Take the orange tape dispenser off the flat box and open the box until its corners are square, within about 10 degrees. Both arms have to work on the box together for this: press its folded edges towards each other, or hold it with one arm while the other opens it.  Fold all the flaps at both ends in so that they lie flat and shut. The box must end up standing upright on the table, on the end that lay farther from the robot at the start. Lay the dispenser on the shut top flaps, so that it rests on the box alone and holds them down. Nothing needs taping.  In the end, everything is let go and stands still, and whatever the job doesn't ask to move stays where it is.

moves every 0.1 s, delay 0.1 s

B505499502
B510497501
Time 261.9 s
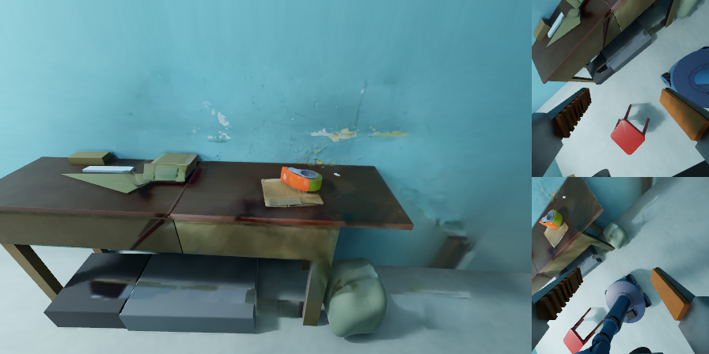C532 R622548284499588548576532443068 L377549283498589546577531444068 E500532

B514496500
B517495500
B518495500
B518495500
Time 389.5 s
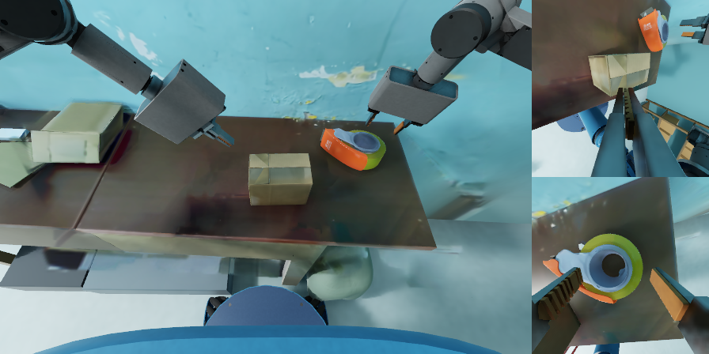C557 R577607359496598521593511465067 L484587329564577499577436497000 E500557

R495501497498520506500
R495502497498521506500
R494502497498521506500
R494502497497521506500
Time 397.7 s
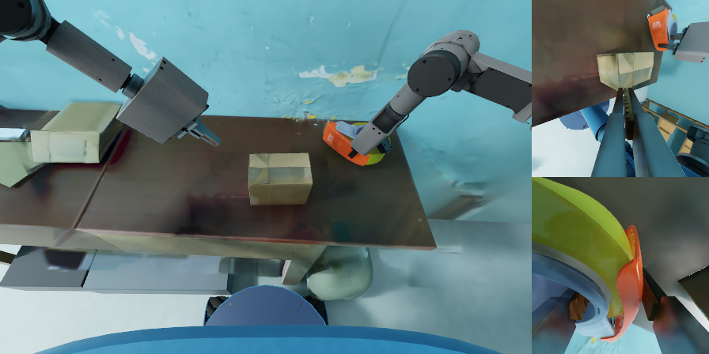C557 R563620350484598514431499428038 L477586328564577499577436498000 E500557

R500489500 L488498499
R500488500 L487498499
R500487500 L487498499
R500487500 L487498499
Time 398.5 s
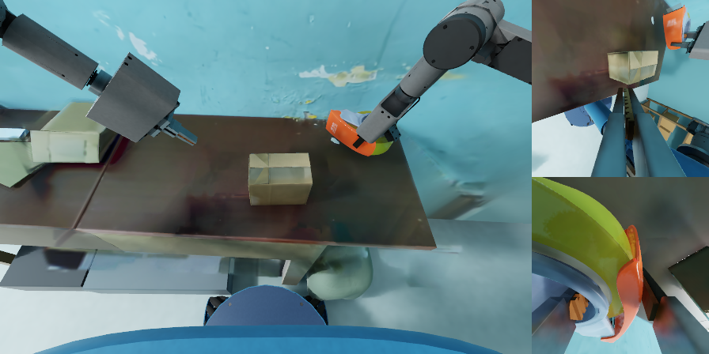C557 R562609350484598514431499428038 L466584327564577499577436498000 E500557

R500494500 L497500500
R500493500
R500493500
R500493500
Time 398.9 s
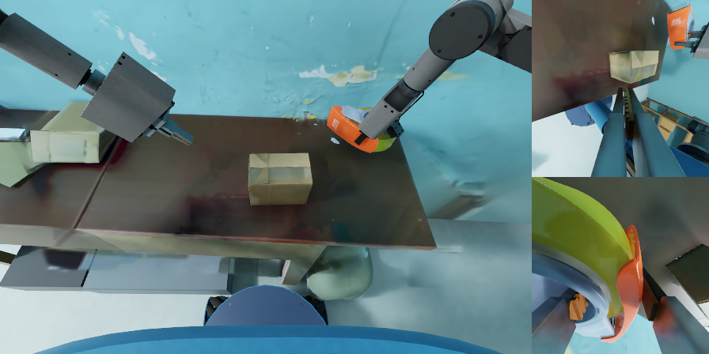C557 R563606350484598514431499428038 L465583327564577499577436498000 E500557

R499494500
R499495500
R500496500
R500496500
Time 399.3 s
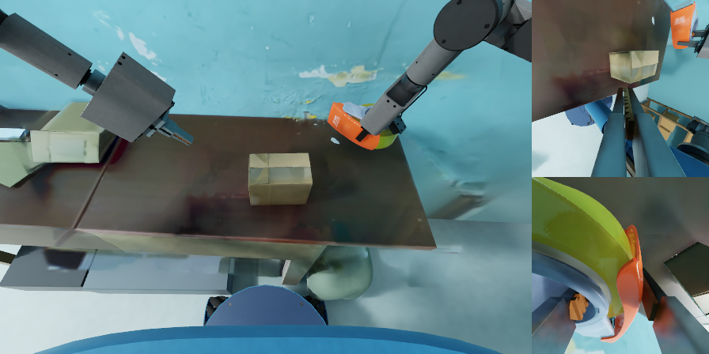C557 R562604350484598514431499428038 L465583327564577499577436498000 E500557

R500496499
R500497499
R500497500
R500498500
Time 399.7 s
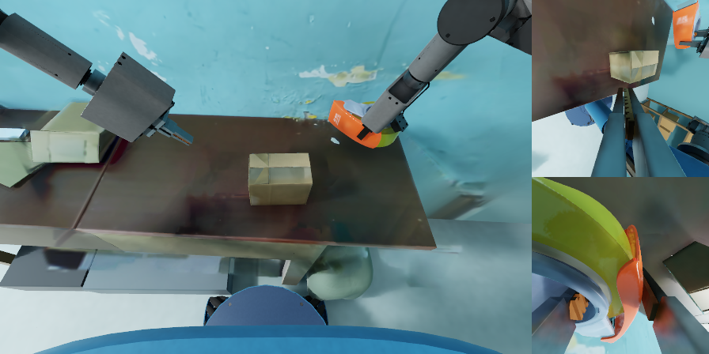C557 R562602350484598514431499428038 L465583327564577499577436498000 E500557

R500498500
R500498500
R500498500
R500498500
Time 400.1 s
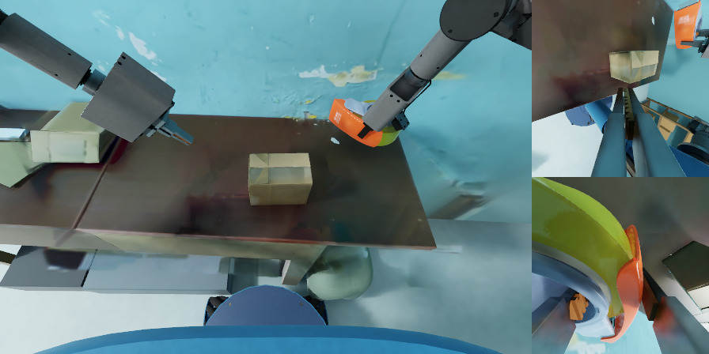C557 R563601350484598514431499428038 L465583327564577499577436498000 E500557

R500498500
R500498500
R500498500
R500499500
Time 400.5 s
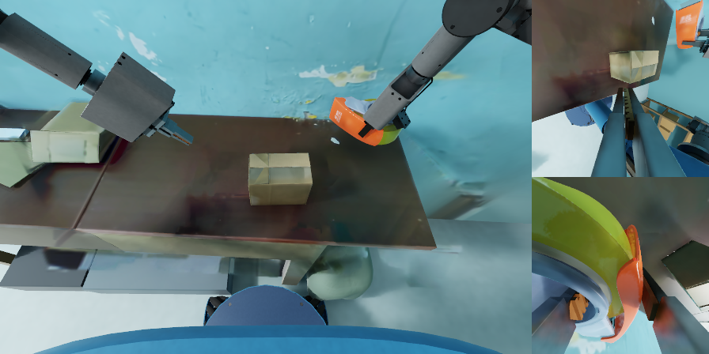C557 R563600350484598514431499428038 L465583327564577499577436498000 E500557

R499499500
R500498500
R500498500
hold
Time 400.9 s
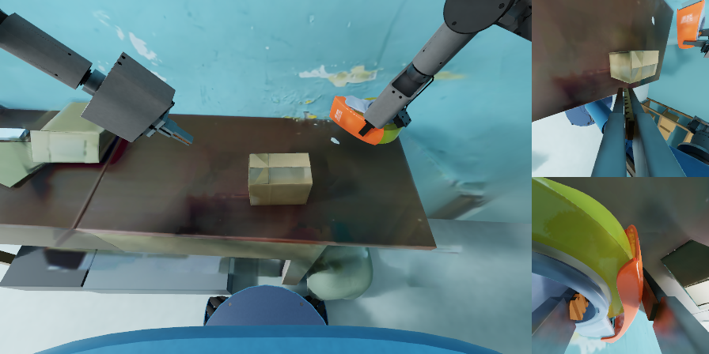C557 R563599350484598514431499428038 L465583327564577499577436498000 E500557

hold
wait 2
R492499498
R472495493
R448490486500501501490
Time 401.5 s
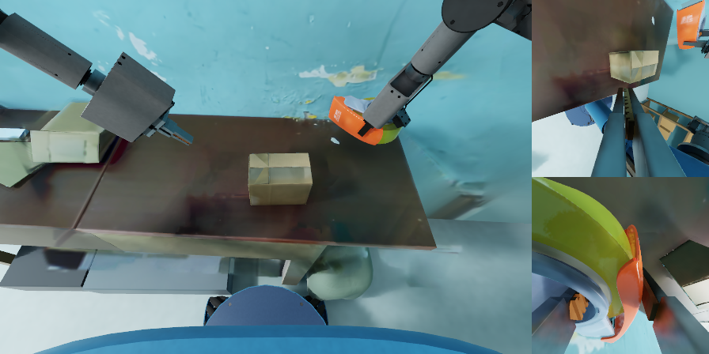C557 R560598349485598514431499428038 L465583327564577499577436498000 E500557

R430488476500502501490
R419488466
R420491458500501500490
R426496452500501499490
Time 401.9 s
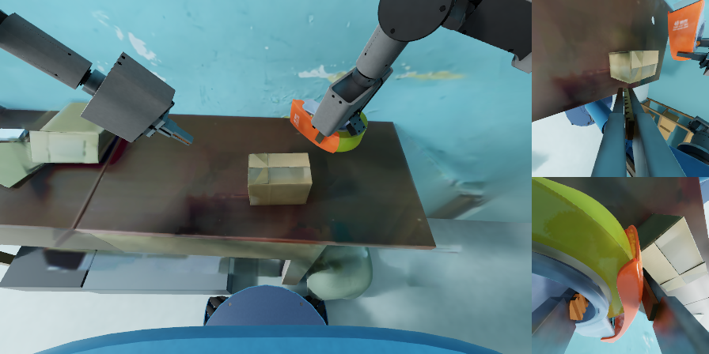C557 R530593337484598514428498431038 L465583327564577499577436498000 E500557

R438499453500501499490
R454502460
R474502475500500499490
R490501490
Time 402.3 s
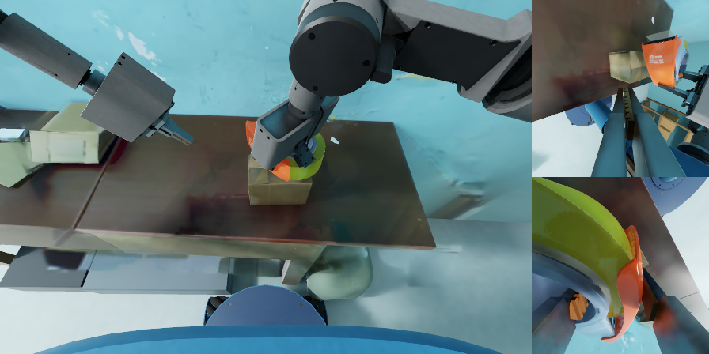C557 R507593320485598514427499432038 L465583327564577499577436498000 E500557

R498501498
hold
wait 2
R500503500
R500506500
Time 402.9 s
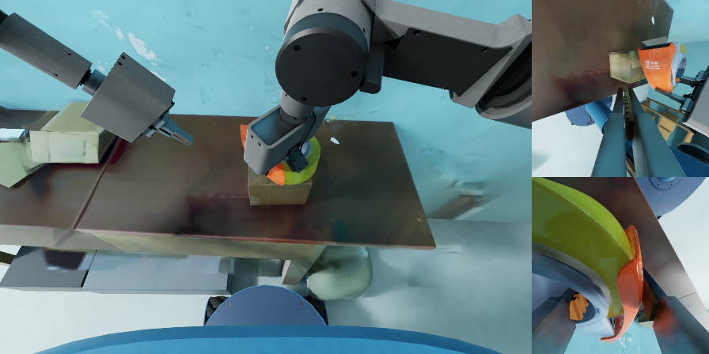C557 R505593318486598515426499432038 L465583327564577499577436498000 E500557

R500507500
R500506500
R500505500
R499505500
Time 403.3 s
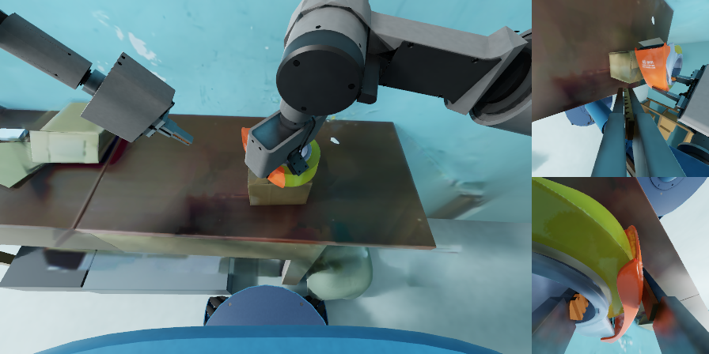C557 R506595318486598514426499432038 L465583327564577499577436498000 E500557

R499505500
R500504500
R500503500
R500503500
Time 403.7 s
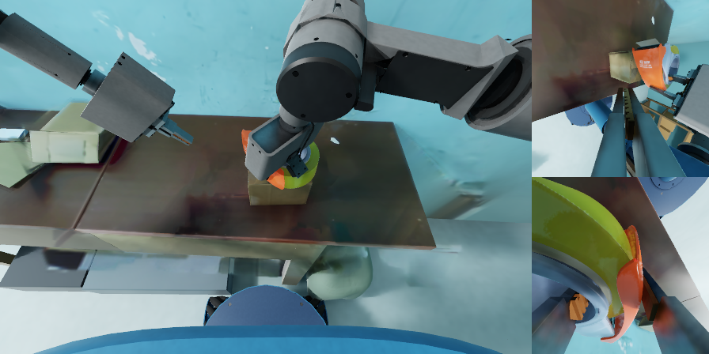C557 R506597318486598514426499432038 L465583327564577499577436498000 E500557

R500503500
R500503500
R500503501
R500503500
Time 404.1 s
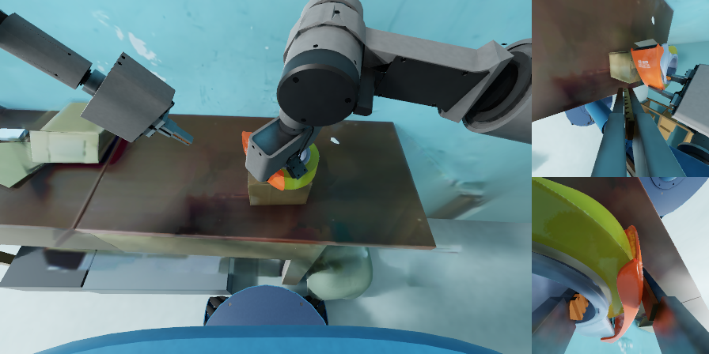C557 R506598318486598514426499432038 L465583327564577499577436498000 E500557

R500503500
R499503500
R499502500
R500502500
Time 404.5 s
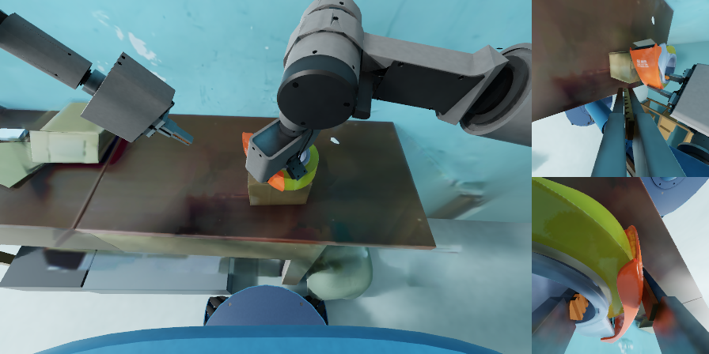C557 R506599318486598514426499432038 L465583327564577499577436498000 E500557

R500503500
R500503500
R500503500
R500501500500500500524
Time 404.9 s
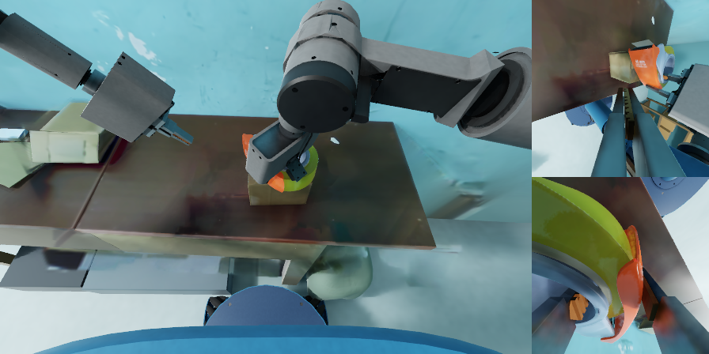C557 R506600318486598514426499432038 L465583327564577499577436498000 E500557

R500500500500500500524
R500501500500500500515
hold
hold
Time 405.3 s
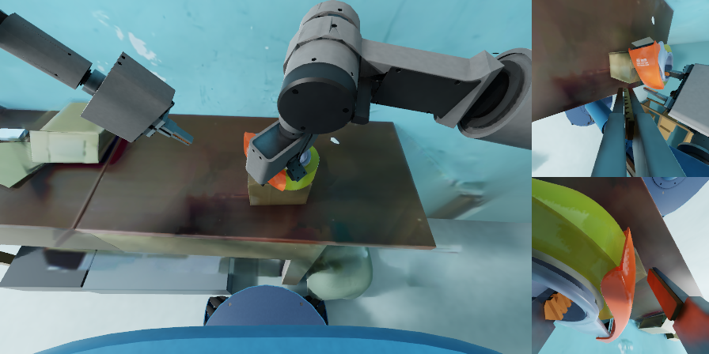C557 R506600318486598515426500432061 L465583327564577499577436498000 E500557

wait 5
R500494500
R500488500
R499486501
R499486500
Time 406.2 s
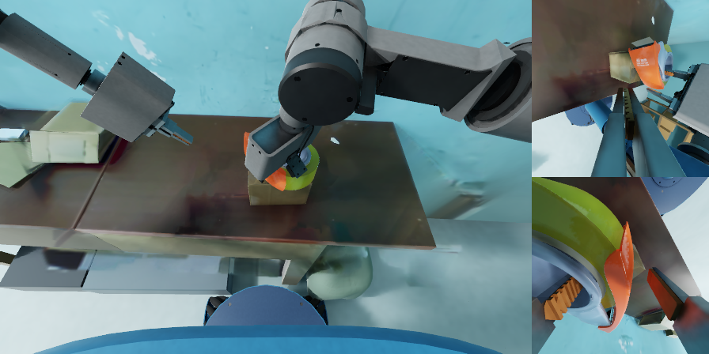C557 R505597319485598515426499433061 L465583327564577499577436498000 E500557

R500489500
R500489500
R500488500
R500487500
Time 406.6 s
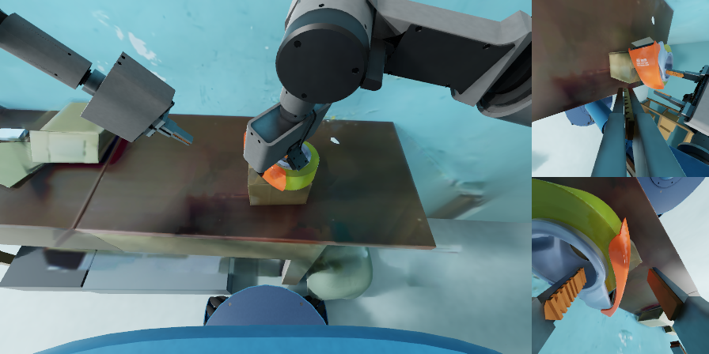C557 R505591319485598515426499433061 L465583327564577499577436498000 E500557

R500486500
R500489500
R500496500
hold
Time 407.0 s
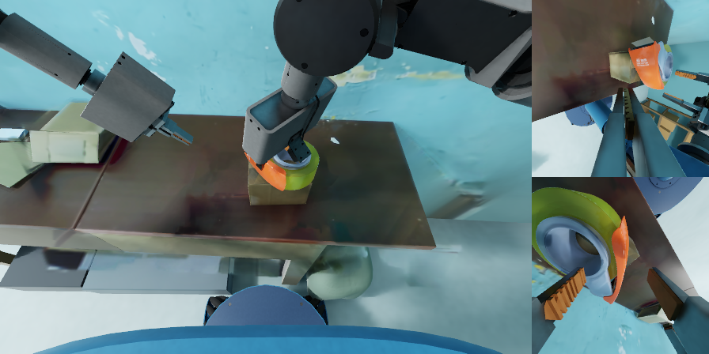C557 R505586319485598515426499433061 L465583327564577499577436498000 E500557

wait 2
R505498501
R519494503
R536490505
R549488505
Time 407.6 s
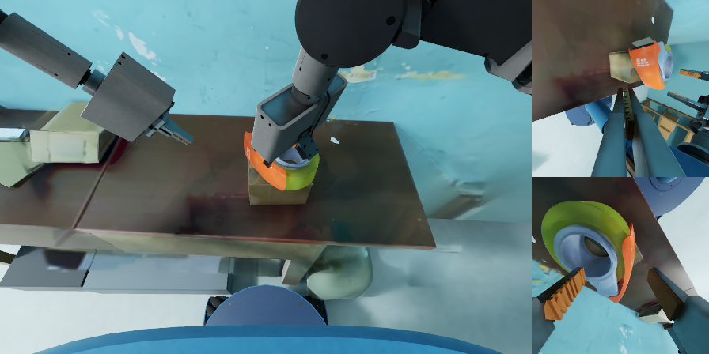C557 R511584320485598515427499432061 L465583327564577499577436498000 E500557

R556488501
R558489497
R552492494
R541495493
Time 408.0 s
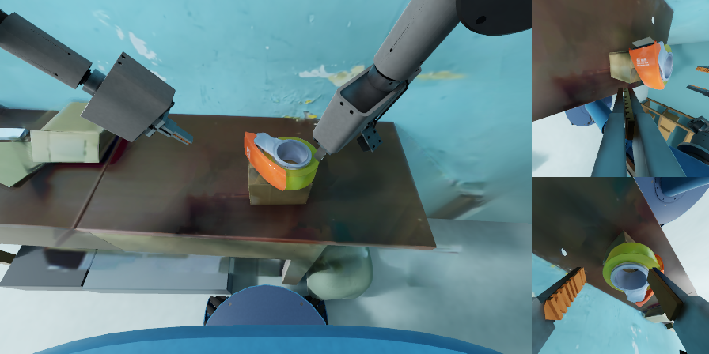C557 R534580319485598515427500432061 L465583327564577499577436498000 E500557

R526497494
R510499498
hold
hold
